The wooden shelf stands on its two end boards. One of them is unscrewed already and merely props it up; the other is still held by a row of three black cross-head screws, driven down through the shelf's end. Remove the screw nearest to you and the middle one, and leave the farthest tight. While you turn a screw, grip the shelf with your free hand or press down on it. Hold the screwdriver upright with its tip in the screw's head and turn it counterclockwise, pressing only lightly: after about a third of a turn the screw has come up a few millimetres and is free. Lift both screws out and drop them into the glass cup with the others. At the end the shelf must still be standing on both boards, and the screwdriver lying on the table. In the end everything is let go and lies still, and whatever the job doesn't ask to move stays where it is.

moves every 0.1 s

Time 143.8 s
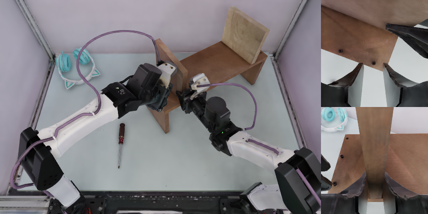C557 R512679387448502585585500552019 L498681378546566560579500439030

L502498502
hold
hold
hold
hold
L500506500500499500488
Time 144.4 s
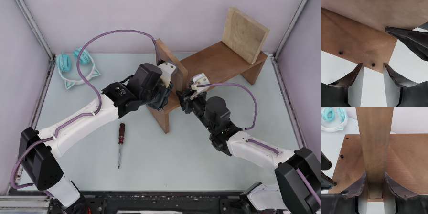C557 R512679387448502585585500552019 L498680379546565561580500440029

L500511499500500500488
L500514499500500500491
L499519497
L498522496
L498520495
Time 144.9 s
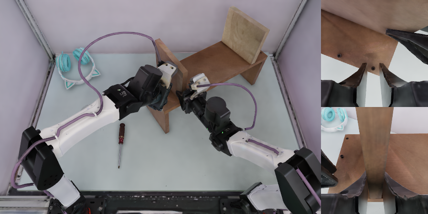C557 R512679387448502585585500552019 L499682380546564562580500440019

L498519495
L497519495
L497517495
L497514495
L497511496
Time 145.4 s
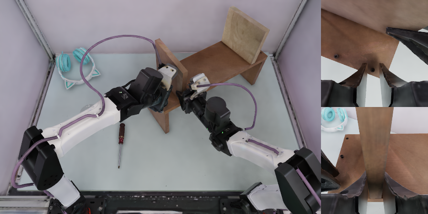C557 R512679387448502585585500552019 L499685380547563562580500440019

L496511495
L496512495498500502500
L496511495498500502500
L497504496
L498501497
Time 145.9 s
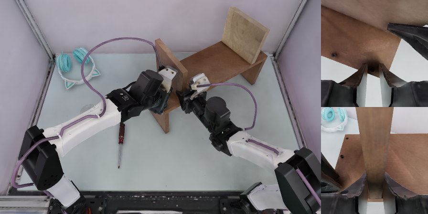C557 R512679387448502585585500552019 L499687379546564561580500440019

L498501497
L497501497
L498501497
L498501497
L498501498
L498501497
L498501498
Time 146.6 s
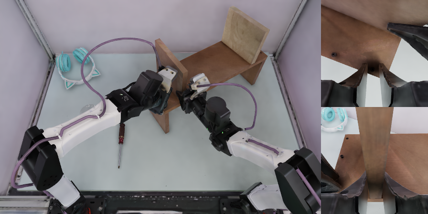C557 R512679387448502585585500552019 L499687379546564562580500440019

L498501498
L498501498
L499501499
hold
hold
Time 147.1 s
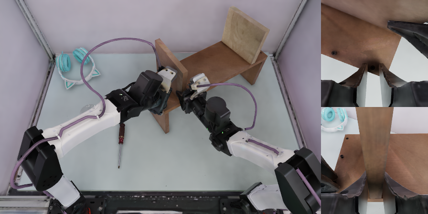C557 R512679387448502585585500552019 L498687379546564561580500440019

hold
L499501499
L498502499
L498502499499500501481
L499502499500500500481
L499502500500500500489
L499502501500500500495
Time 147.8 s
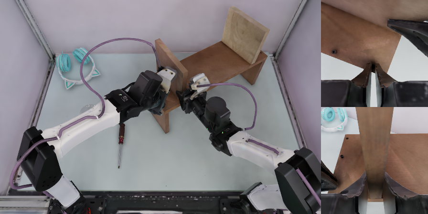C557 R512679387448502585585500552019 L498687378546565561580500440006

L500502501500500500495
L499502501500500500495
L500502500
L500502501
L500502500
hold
L500502500
L500502500
L500502500
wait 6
L500499500
L500496500
L500493501
L500490500
L500482501
L500474501
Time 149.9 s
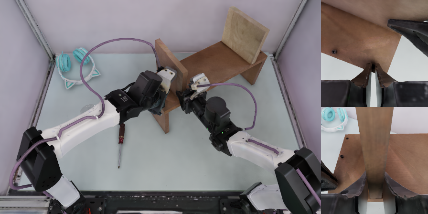C557 R512679387448502585585500552019 L498687378545565561580500440006

L500465501
L500457501
L486462504499498500495
L472471508498496501495
L468479510497495501495
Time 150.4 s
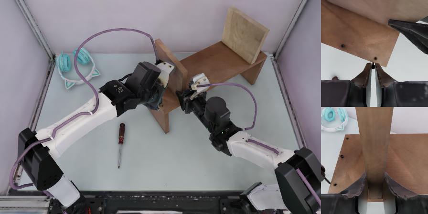C557 R512679387448502585585500552019 L493680378542570558581500442006

L461481512498493500495
L462477512500494498495
L460474513501495497495
L470471511503497496495
L469473511503497497495
